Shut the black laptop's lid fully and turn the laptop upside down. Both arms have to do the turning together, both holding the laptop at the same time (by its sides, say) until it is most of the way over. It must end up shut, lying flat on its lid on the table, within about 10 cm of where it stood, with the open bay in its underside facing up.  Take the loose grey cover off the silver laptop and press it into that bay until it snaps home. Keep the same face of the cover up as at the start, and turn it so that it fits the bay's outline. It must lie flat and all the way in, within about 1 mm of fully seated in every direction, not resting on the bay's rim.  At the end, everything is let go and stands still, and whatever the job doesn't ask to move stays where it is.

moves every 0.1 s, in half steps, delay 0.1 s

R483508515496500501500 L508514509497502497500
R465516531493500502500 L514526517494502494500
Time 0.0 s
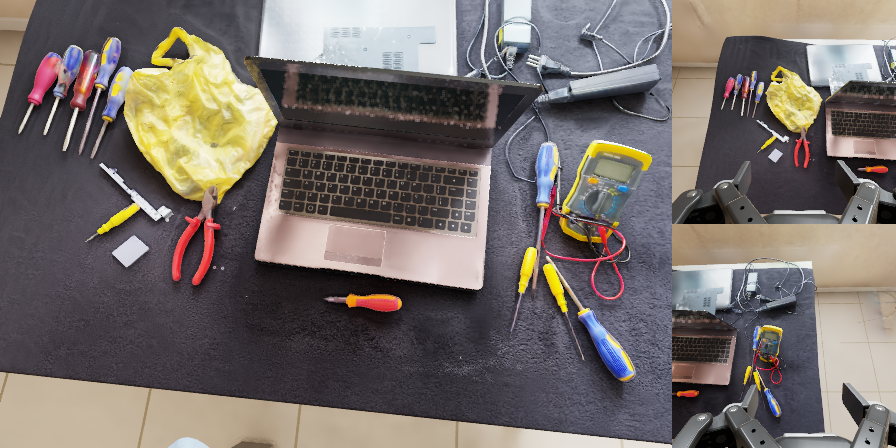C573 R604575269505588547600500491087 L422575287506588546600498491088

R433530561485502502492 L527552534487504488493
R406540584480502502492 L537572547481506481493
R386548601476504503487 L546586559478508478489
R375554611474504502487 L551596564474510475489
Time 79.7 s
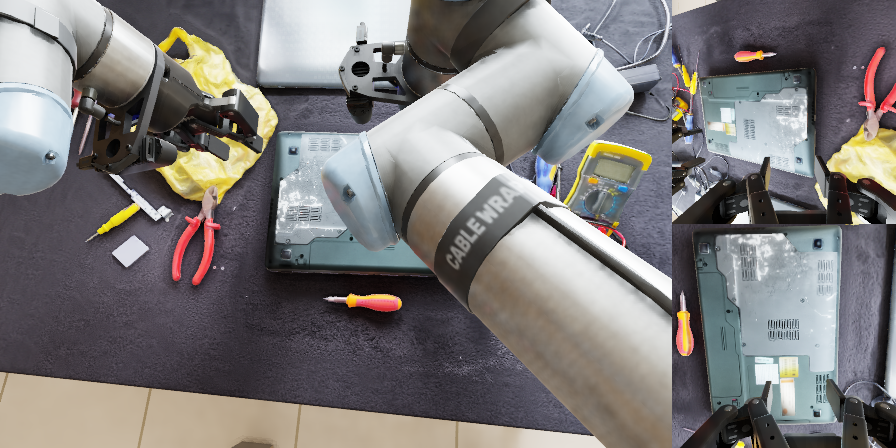C573 R522650321500600500506500600060 L466637316542591498410542505051

hold
hold
hold
hold
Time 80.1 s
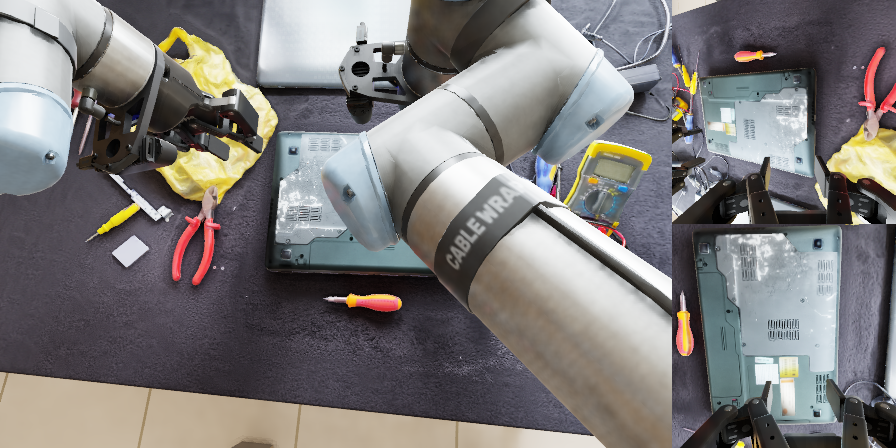C573 R522650321500600500506500600060 L466637316542591498410542505051

hold
hold
hold
hold
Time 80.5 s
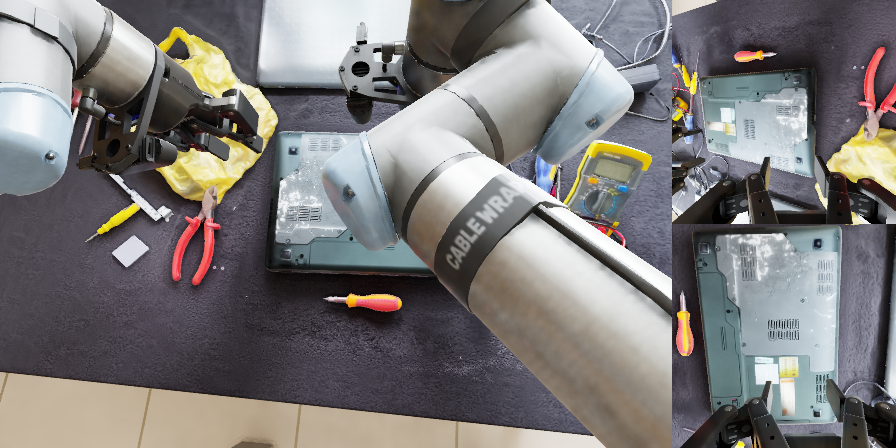C573 R522650321500600500506500600060 L466637316542591498410542505051

done
